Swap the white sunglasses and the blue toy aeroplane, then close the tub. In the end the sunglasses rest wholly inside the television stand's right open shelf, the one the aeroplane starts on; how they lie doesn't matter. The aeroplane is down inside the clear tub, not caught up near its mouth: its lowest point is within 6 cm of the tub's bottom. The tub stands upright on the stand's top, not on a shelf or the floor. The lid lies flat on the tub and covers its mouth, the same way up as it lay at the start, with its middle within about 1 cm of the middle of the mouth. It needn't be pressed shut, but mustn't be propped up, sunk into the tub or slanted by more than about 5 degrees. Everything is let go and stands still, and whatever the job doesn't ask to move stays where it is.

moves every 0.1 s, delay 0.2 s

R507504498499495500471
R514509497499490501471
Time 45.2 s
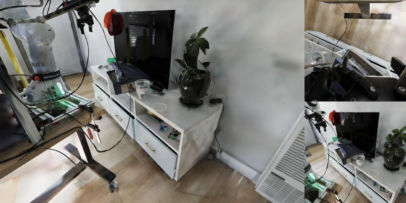C531 R383527523506596474415519548087e343434430

R533520492498478501475
R549530488497468502485
R561538484496460503495
R566542483495456503500
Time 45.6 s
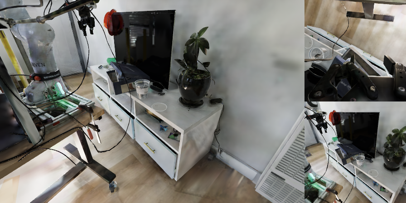C531 R389530522510596473408519533059e345434431

R568543482495453503500
R568543482495452503500
R567543482495451503500
R567542482494451503500
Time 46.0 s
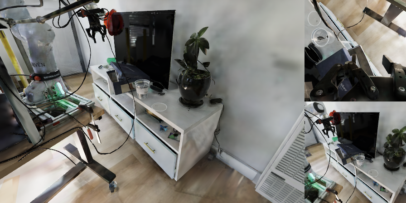C531 R410542518519595475402516489059e350433434

R567542483494451503500
R567542483494451503500
R567542484495451504500
R567542484495452504500
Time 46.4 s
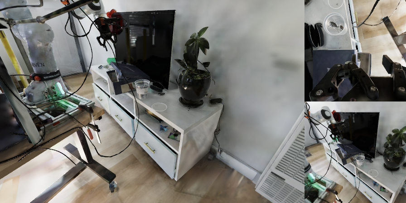C531 R430555513527594480419511443059e356433439

R567544484495452503500
R568546485494452503500
R564549487495457502500
R563549490495461501500
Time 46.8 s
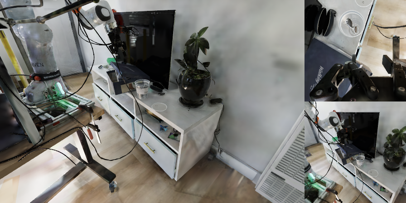C531 R451569507530595491459505409059e368435448

R556551494496469501500
R550553497497476501500
R542556501498485500500
R537559503499491500500
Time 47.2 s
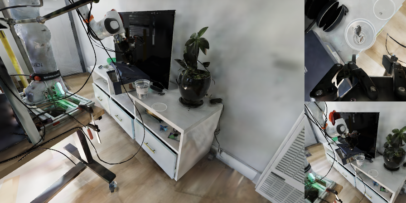C531 R465582503530595496487501401059e380440457

R529551505500495500500
R524542504500497499500
R518525505
R513512504
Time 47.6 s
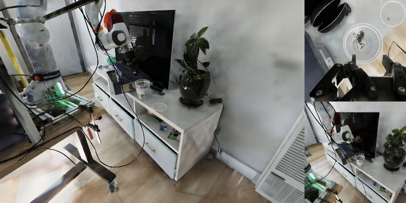C531 R472597503530595497493499400059e391448467

R509503503
R507498502
R505497501
R505498501
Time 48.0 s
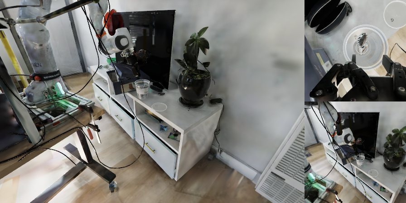C531 R474601504530595497494499400059e395452470

R504499500
R502499500
hold
hold
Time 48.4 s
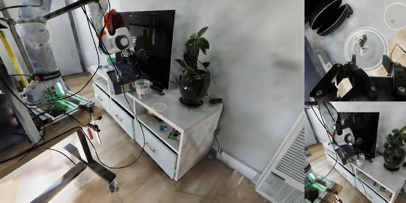C531 R475600504531595498494500400059e395452470

hold
R504507500
R507514500
R512524500
R516531500500501501500
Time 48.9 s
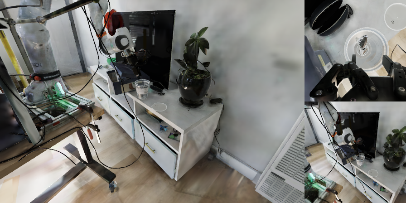C531 R476601504531595498494500400059e397454471

R517533501
R516533503
R513529505
R511525506
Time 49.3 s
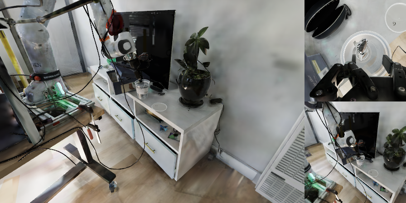C531 R480609502531595497494499400059e401459474

R508523506
R507522505
R505520505501501500485
R505519505501501500485
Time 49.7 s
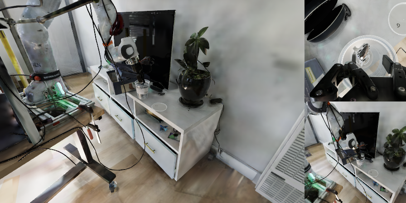C531 R483615502531595497495499400059e405465476

R503514505501502500484
R503509504501502500495
R502505503
R501502503501503500500
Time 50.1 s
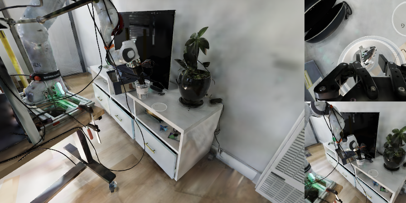C531 R484620503531595497496499400039e407468478

R500501502501503500461
R500501502501503501461
R499501502501502501464
R499501502501502501475
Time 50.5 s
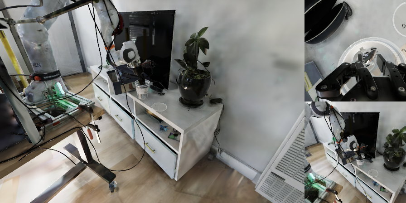C531 R484620503531595497495499400021e408469478

R498502501501501501484
R496503500500501501486
R495503501500501501487
R495503501500500501487
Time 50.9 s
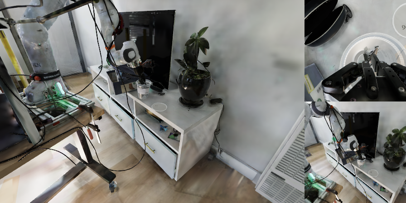C531 R485619503532595498494500400013e408469478

R495503501500500501487
R495503501
R495503501
R495503500
R495503500
R495503500
R495503500
R495503500
R495503500
R495503500
R495503500
R495503500
R495503500
R495503500
R495503500
R495503500
R495503500
R495503500
R494499499497500496490
R493494498494500491490
R492485497490499485490
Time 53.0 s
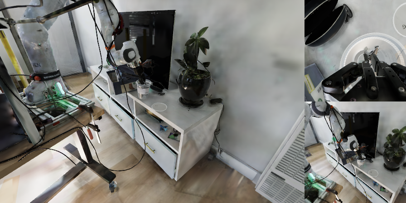C531 R485620504532595498493500400013e405469481

R492477497488498480490
R495457499491498484489
R499439501495498489492
R504422499499499494495
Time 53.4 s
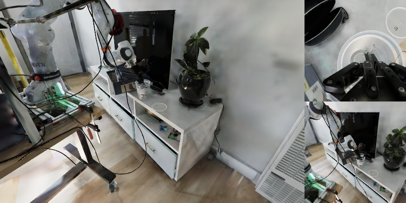C531 R481615504546588488493489401006e392469493

R504410493500500498495
R494405485506506505495
R483404481512510512495
R477417472518519519495
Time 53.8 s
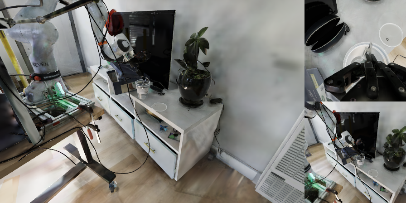C531 R485598504550586486490490401006e384461489

R475429465522525523495
R482449460520531524495
R487467459516534523495
R494485460512536523495
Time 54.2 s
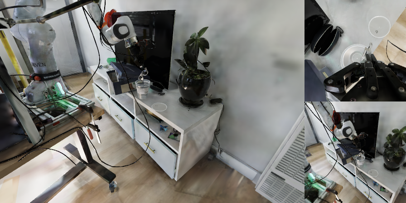C531 R482579494529595491463503407006e384445467

R503496462509538523495
R509502462508538523495
R515505461507539522495
R516512459507541522495
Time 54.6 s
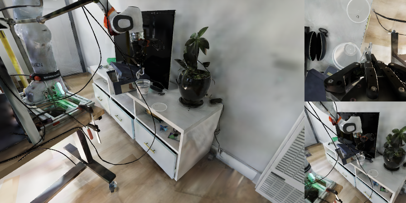C531 R480577481502600497429499430006e386443459

R515516458507542522495
R511525454508541522495
R508532451509541522495
R503543447510540521495
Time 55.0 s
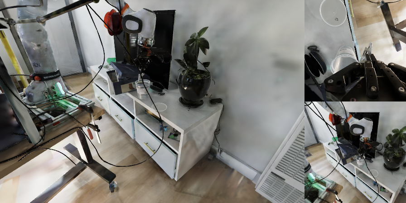C531 R481582468480597510408484465006e397449458

R499551444511540520495
R499559445512539518495
R500563447513539516495
R506568453513539512495
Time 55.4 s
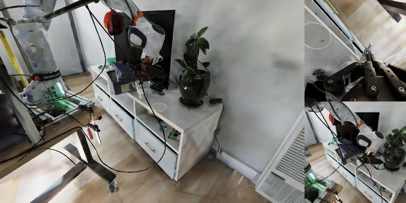C531 R478600448469588536407464508006e414463451

R510571457512539509495
R516574464512538505495
R520577469511537502495
R524579472509537499495
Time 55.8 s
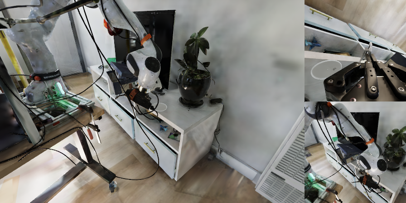C531 R477620436478580556419453535006e425477441

R527582471507536497495
R527581471506535496495
R526579470506533495495
R523562474504525495495
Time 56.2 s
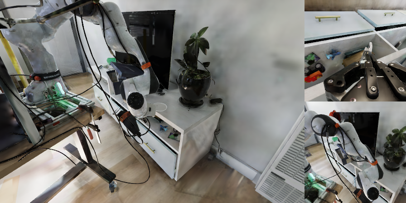C531 R481645430504573568440447560006e431495427

R520547477502518495495
R517526483500509496495
R516510487498503496495
R513501490496500497495
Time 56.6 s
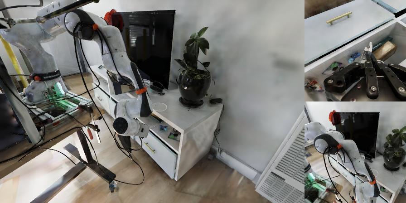C531 R484662425523568570455444569005e432510419

R511497491496499497495
R508497492496499498495
R505498492496498498495
R503498493497498498495
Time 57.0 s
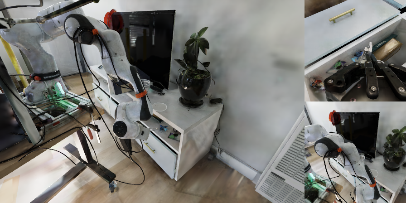C531 R487663425525568569455444570005e432513417

R501498495498498499495
R499498497
R498498498
R497498499
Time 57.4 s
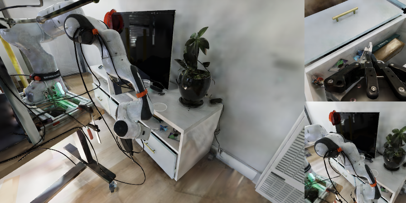C531 R488663423525569568454447571005e432513417

R498498500
R498498501
R498498502
R497499502
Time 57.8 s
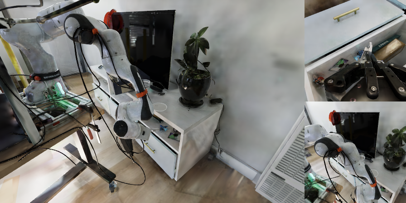C531 R488663422525569568454447571005e432513417

R497499501
R497499501
R497499500
R497499501
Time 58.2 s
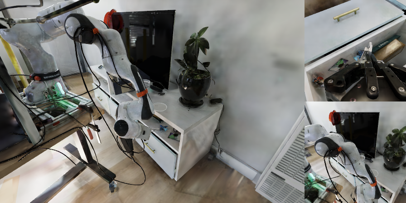C531 R488663423525570568453447571005e432513418

R498499501
R499498501
hold
hold
hold
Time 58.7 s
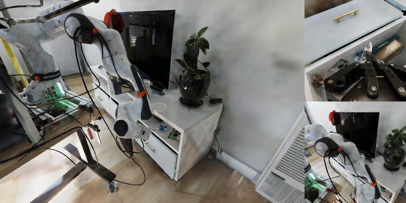C531 R487663423524570568453447571005e432512418

hold
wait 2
R508503502500507498495
R517506503500513496495
R534513507499527492495
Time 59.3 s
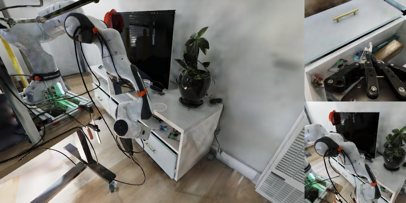C531 R487663423524569568453447571005e432512418

R547520509498537488495
R554526512498541486495
R555530512498542486495
R552533511498535489495
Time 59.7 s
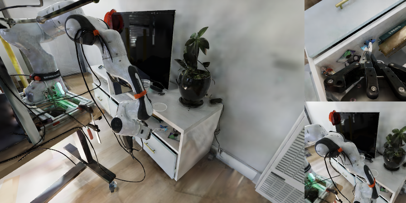C531 R500664427550565557472450582005e432514418

R551534510497529492495
R549534512497520495495
R547534514497513497495
R543534518497508499495
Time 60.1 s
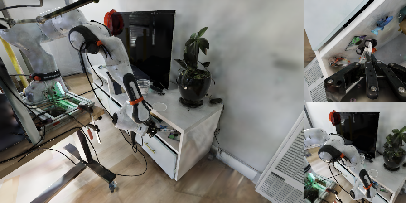C531 R514669434572558538494451587005e432522421

R541535520497505500495
R533535516498505501495
R526534511498505501495
R519533505499505501495
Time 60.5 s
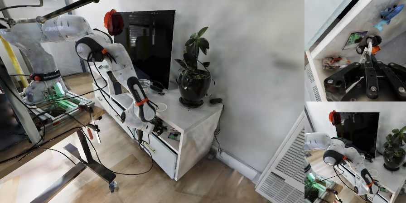C531 R526675442574558535495452588005e432533427

R515532501499505501495
R509527497499504501495
R505522496499504501495
R502517495499503502521
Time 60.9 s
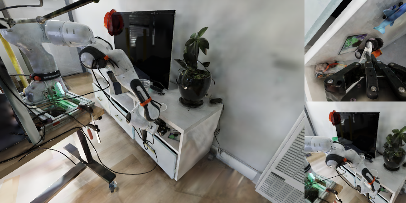C531 R530679444574557534496452588005e430540431

R500515495499503502521
R498514495498503502520
R497514496498502502510
R499511497
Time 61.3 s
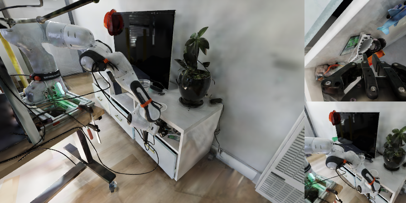C531 R531681444575558533497453588026e429544432

R502506498
R504501498
R504498498
R503497498
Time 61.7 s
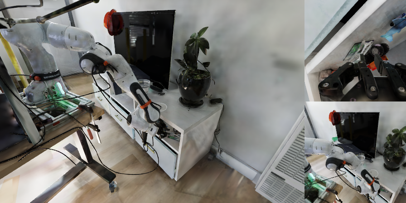C531 R530684444574559532499454589026e428547432

R501498499
hold
hold
hold
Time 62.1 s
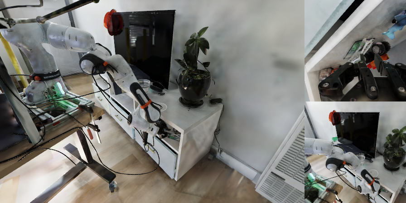C531 R531684443575559531499454589026e427548432

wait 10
R500498500
R494496498
R488494496
R473488494499497499500
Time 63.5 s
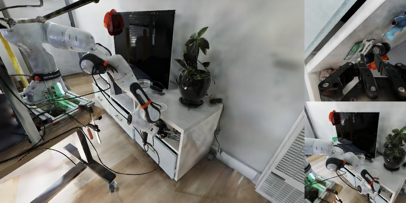C531 R530684443574559531500454589026e428546432

R461483492497495497500
R458483499491485494512
R459483508485476492512
R467486520480469490509
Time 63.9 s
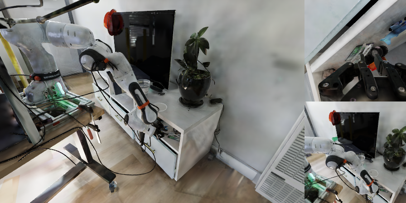C531 R521683441573560533491460591034e430539431

R473489530478465490500e508476529
R478492537477462490500e506483540
R481495540477461490500
R485497536482467492500
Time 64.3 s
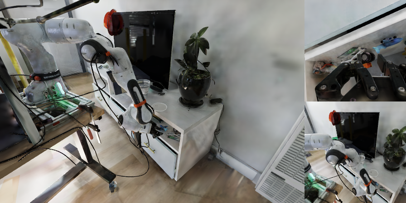C531 R514681445568561540464480591039e432533434

R488498529486473493500e499497537
R491498518492483495500e498499525
R493499511496489497500
R496500509499494498500
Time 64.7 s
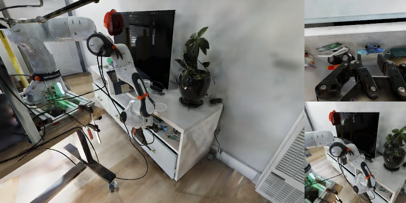C531 R510681452560565547440498580039e433531444

R498499508501496498500
R499499507502497498500
R499499508502497498500
R498500508501498498500
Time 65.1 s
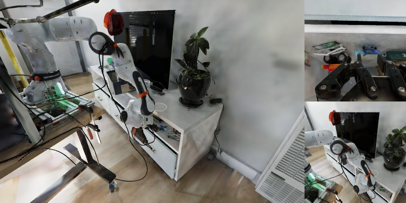C531 R510681453559566547437500578039e432531447

R499501506
R499501504
R500501503
R500501502
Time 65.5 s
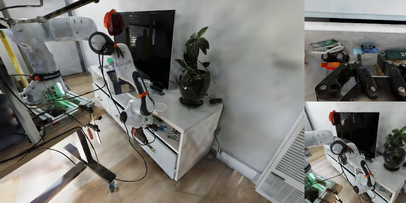C531 R509680454559564549436500577039e432531447

hold
hold
hold
hold
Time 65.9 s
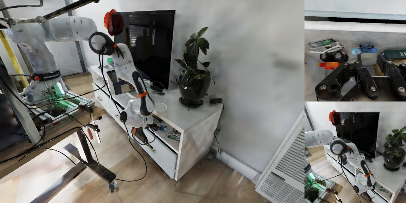C531 R509680455559564549436500577039e432531447

hold
hold
hold
hold
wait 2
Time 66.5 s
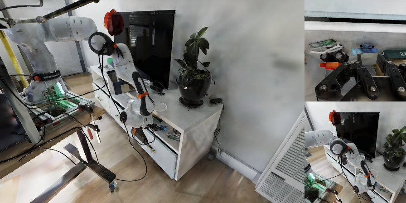C531 R509680454559564549436500577039e432531447

hold
R505506504499499501500
R509512508498499502500
R513520512497498504500
R516527515497498505500e487537518
R516528515498499505500e486540518
R514528515498499504500
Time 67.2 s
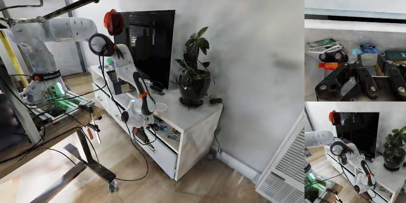C531 R512682456558565549435501576039e431534448

R512526513498499503500
R511523511498500503500
R509517506
R506512504
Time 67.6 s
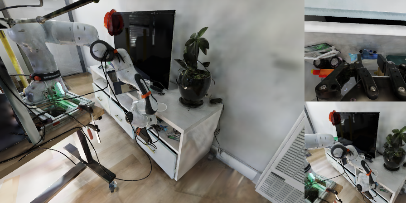C531 R515688460556567548435500576039e429542450

R504509503
R502507503
R501506503499499502462
R501505503499499502462
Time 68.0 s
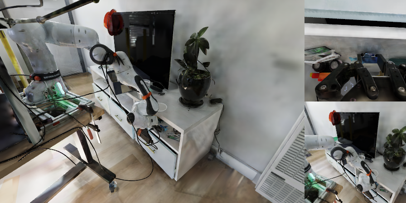C531 R517690461557567548435501576039e428546450

R500505503500500502465
R499504503500500502476
R499503502500500501483
R498503500500500501483
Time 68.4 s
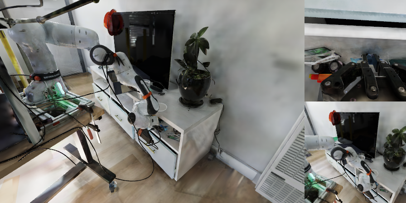C531 R517690461556568548435500576018e427547451

R497503499500500501483
R497502499
R497502499
R497502499
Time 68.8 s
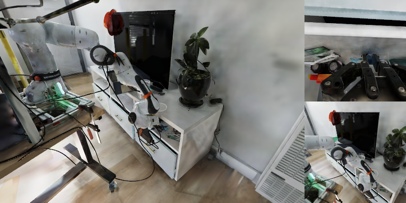C531 R518690462555568548435500576018e427547452

R497502499
R497502499
R497502499
R497502499
R497502499
R497502499
R497502499
R497502499
R497502499
R497502499
R497502499
R497502499
R497502499
R497502499
R494498497
R491495494
R487488490
R482482486
R481478486
R483474488
R490474493
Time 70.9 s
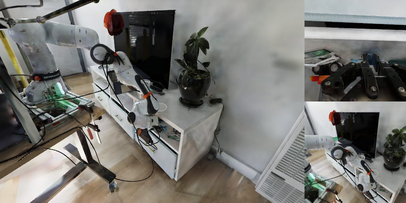C531 R513691458553570547435499576017e428544452

R497474498502499496490e508471505
R503474502502499495490e507476505
R506475503502499495490
R507476504502500495490
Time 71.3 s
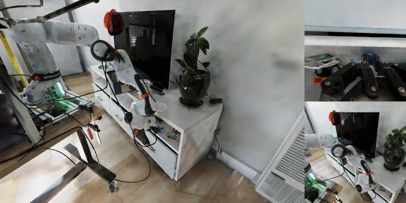C531 R509690456552571547435498576017e429541452

R508477505502500495490
R507480502501501496490
R503486499
R498494498
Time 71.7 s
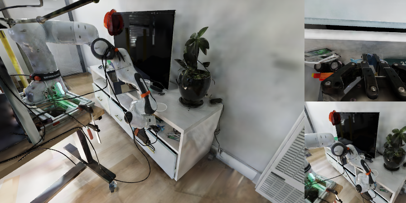C531 R512685458555568548434500575017e430538453

R495500498
R495503498
R498504499
R500503500
